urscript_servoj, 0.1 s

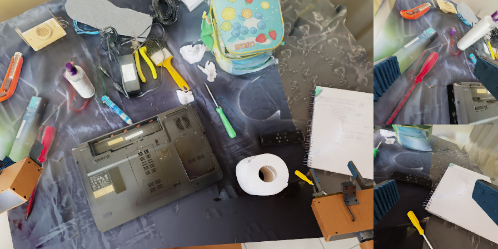R joints 73 -70 -84 -122 14 41 -9, 392 -383 131, 90 0 -43, 13 -96 26, 88. L joints -79 -95 99 -135 11 73 -31, 467 395 130, 78 0 -62, 30 -88 37, 88. Camera 336 48 800, 28 -8 -96, -5 -100 7
servoj([1.2773, -1.2292, -1.4646, -2.1316, 0.2363, 0.7206, -0.1538]) # right
rq_move(0) # right
servoj([-1.3712, -1.6654, 1.7230, -2.3631, 0.1901, 1.2726, -0.5392]) # left
rq_move(0) # left

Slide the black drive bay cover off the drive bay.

servoj([1.4715, -1.3003, -1.4843, -2.2228, 0.2288, 1.1421, -0.1993]) # right
servoj([-1.3671, -1.6646, 1.7199, -2.3612, 0.1908, 1.2678, -0.5393]) # left
